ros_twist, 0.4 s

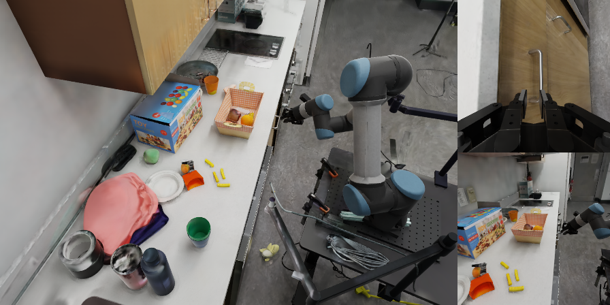R 599 -256 151, 65 -12 -75, -75 -26 -61, 18. Camera 141 890 1188, 39 -55 -73, -81 -58 0

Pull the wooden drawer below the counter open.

twist: {linear: {x: -0.007, y: 0.000, z: -0.024}, angular: {x: 0.01, y: 0.01, z: 0.00}}
gripper: {position: 0.018}
